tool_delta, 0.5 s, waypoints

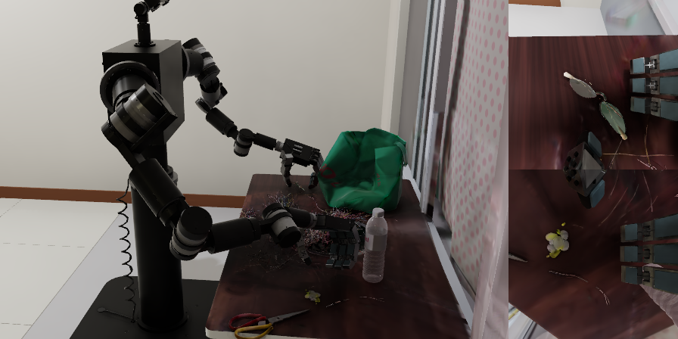R 197 858 1531, -13 90 -41, -98 -17 -6, 55, tips -111 -59 135, -117 -121 135, -93 -142 135, -69 -160 128. L 182 884 2261, -23 94 24, 87 9 48, 78, tips -109 55 138, -132 142 136, -108 163 136, -82 179 129. Camera 913, 0 34 94, 100 0 0

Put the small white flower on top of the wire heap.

R497504503499500499499t500500500i500500500m500500500r500499500 L500482498494501498510t500496502i493508500m493509499r493509499
